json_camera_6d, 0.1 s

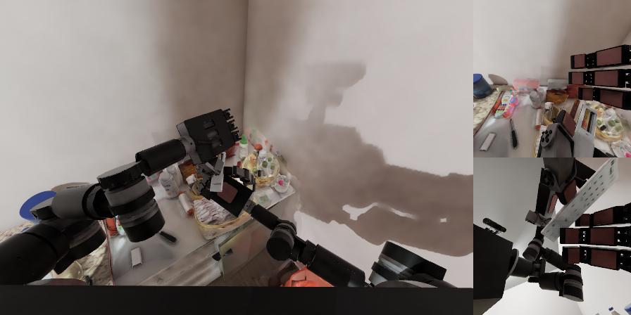R -67 46 632, -14 -99 -9, -98 15 -12, 14, tips -25 91 162, -23 132 159, -38 118 105, -36 140 84. L -102 -21 624, 32 57 76, 3 80 -61, 39, tips -22 -98 158, -18 -148 162, -38 -156 129, -37 -175 102. Base. Camera 862, 1 -68 -73
{"right": {"position": [-0.067, 0.046, 0.632], "rotation": [-0.137, -0.074, 0.988, -0.980, 0.154, -0.125], "gripper": 0.014, "thumb": [-0.025, 0.091, 0.162], "index": [-0.023, 0.132, 0.159], "middle": [-0.038, 0.118, 0.105], "ring": [-0.036, 0.140, 0.084]}, "left": {"position": [-0.102, -0.021, 0.624], "rotation": [0.946, -0.214, -0.242, 0.025, 0.796, -0.605], "gripper": 0.039, "thumb": [-0.022, -0.098, 0.158], "index": [-0.018, -0.148, 0.162], "middle": [-0.038, -0.156, 0.129], "ring": [-0.037, -0.175, 0.102]}, "base": [0.000, 0.000, 0.000]}

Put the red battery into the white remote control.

{"right": {"position": [-0.068, 0.046, 0.632], "rotation": [-0.137, -0.074, 0.988, -0.980, 0.154, -0.124], "gripper": 0.012, "thumb": [-0.025, 0.091, 0.162], "index": [-0.023, 0.132, 0.160], "middle": [-0.038, 0.117, 0.105], "ring": [-0.036, 0.139, 0.083]}, "left": {"position": [-0.098, -0.022, 0.620], "rotation": [0.949, -0.194, -0.248, 0.008, 0.802, -0.598], "gripper": 0.038, "thumb": [-0.022, -0.098, 0.158], "index": [-0.017, -0.149, 0.162], "middle": [-0.038, -0.157, 0.129], "ring": [-0.037, -0.175, 0.102]}, "base": [0.000, 0.000, 0.000]}
